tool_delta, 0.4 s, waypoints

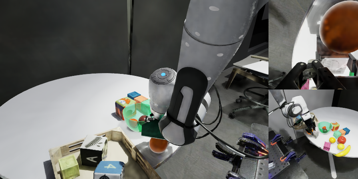R 119 520 669, 12 90 42, -96 0 27, 50. Camera 566, 0 44 90, 100 0 0

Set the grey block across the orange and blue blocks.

R437498429496499491460
